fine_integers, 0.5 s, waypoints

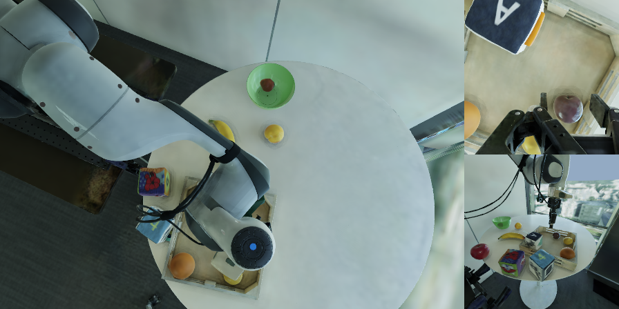R 643 -166 119, -4 5 -100, 83 55 -1, 56. Camera 610 -154 977, -8 19 -98, 92 40 0
64311,-16555,11902,-14609,-27124,-314,5582

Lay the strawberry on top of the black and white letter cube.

60463,3598,13307,-14755,-26030,-1290,5520
